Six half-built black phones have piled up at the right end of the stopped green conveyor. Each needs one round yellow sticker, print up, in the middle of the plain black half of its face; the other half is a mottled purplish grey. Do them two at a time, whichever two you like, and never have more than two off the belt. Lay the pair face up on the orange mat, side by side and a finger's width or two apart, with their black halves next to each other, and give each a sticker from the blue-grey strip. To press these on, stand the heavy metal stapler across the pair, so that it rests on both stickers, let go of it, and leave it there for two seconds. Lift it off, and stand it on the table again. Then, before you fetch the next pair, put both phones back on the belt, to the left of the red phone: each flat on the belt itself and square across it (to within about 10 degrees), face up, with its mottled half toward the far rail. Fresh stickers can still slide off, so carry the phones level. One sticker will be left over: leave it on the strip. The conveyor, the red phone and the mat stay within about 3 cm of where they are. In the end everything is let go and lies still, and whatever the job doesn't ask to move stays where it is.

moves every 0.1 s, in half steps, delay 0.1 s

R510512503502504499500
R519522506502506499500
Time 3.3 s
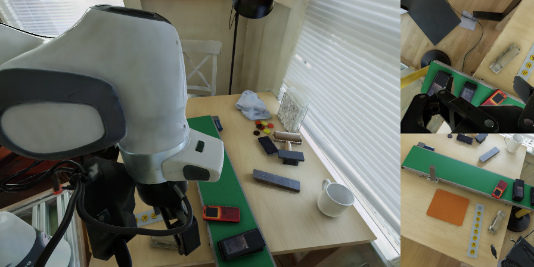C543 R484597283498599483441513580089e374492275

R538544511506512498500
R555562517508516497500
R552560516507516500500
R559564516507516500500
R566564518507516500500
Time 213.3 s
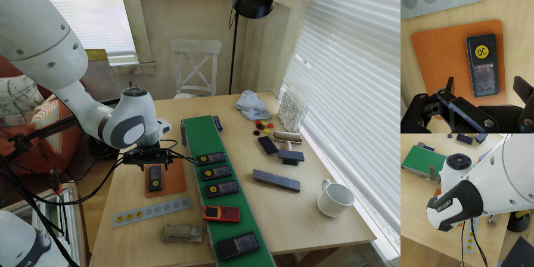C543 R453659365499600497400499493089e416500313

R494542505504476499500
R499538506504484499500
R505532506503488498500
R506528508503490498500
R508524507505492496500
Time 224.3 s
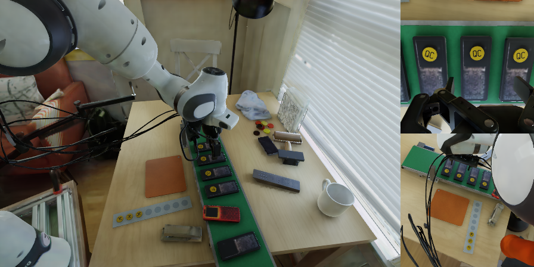C543 R509651378498600499478501598089e433515324

R514496405
R514494405
R515494406
R514494408
R515494409503498500500
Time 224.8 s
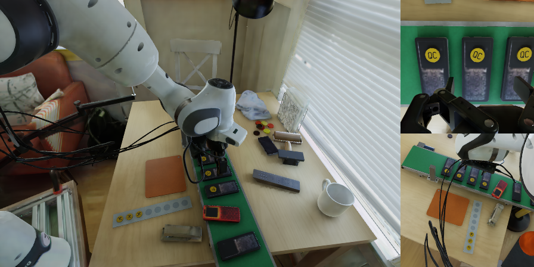C543 R513651359498600498478501598089e434511317

R516494411
R518494410
R519494411
R519494411502498499500
R519496411
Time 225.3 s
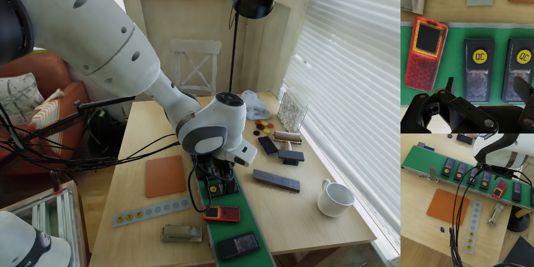C543 R516651341498600499478501597089e434509310

R519496411
R522496412503498500500
R522494412
R525494412502496499500
R523494411
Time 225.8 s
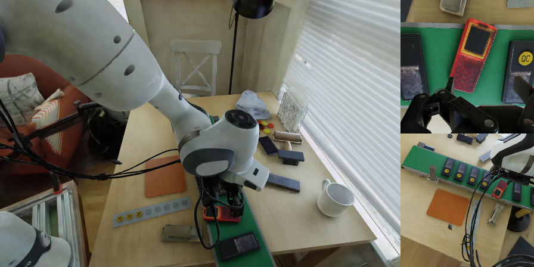C543 R520651322498600499477500597089e435508304

R525494412
R523496413
R524504418
R522510426
R521516437
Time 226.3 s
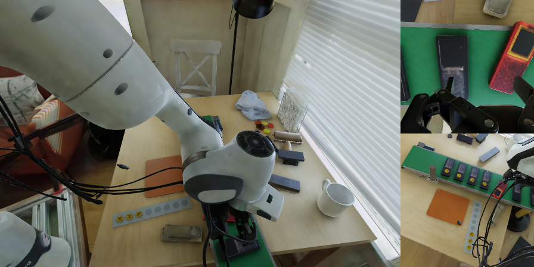C543 R523651305498600499476500597089e437508298

R519516456
R519524469
R521530477500498500500
R520534480
R521534485
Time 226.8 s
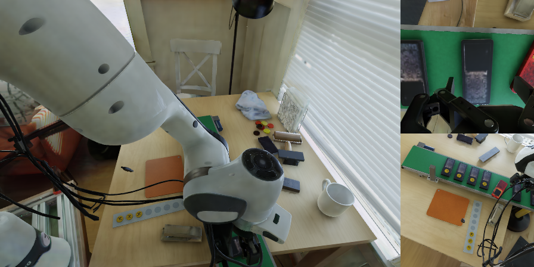C543 R523653297498600499475500597089e438508295

R522530486
R521526495
R517524503
R513524508
R513522510
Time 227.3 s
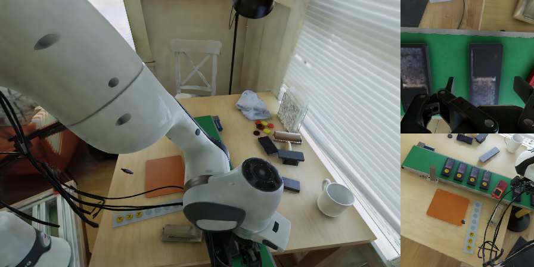C543 R523656295498600499475500597089e440510295

R513520510
R513516510
R514514509
R514512509
R514512509
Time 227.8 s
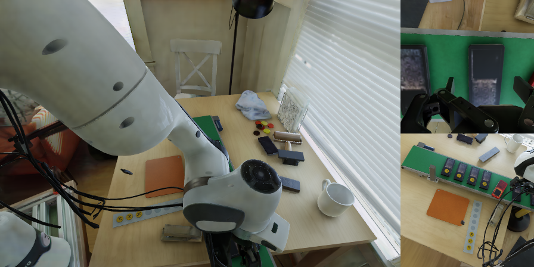C543 R523658295498600499475500597089e441510295

R514510509
R514508505
R511504502
R509502498
R504500499
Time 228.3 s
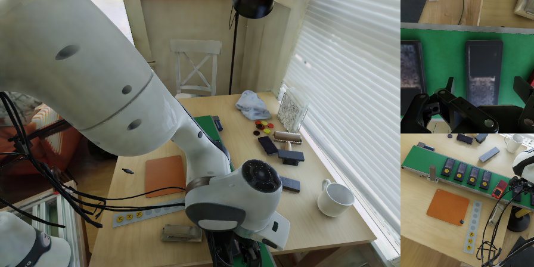C543 R524659297498600499475500597089e442511296

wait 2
R497498500
R496498501
R497498500
R496498501
R497498500
R497498500
R497498500
R497498500
R497498500
R497498500
R497498500
R497498500
hold
R497498500500498500460
R497498500500498500460
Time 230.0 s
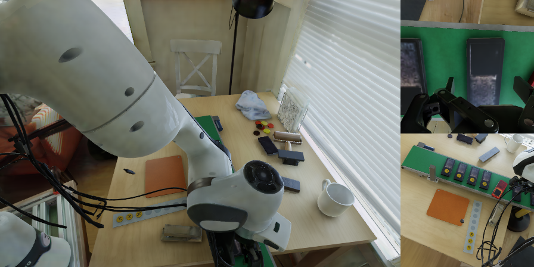C543 R525659297498600499475500597086e443512296

R497498500500500500460
R497498500500500500460
R498498501500500500466
R498498501500500500476
R498498501500500500480
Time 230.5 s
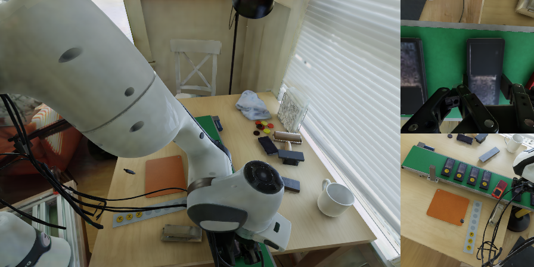C543 R524659296498600499474500597051e442511296

R498498501500500500480
R498496501500500500480
R500498500
R499498498
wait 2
R499488498
R499476498
R499458498
R499444498
R490450507499488498490
R481460514497476500490
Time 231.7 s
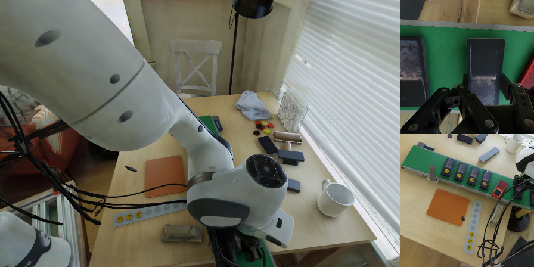C543 R525653298498600501474499596051e439509295

R463478537497462500490
R450492557497454500490
R457498549497462500490
R456500552496464498490
R457500557496462495490
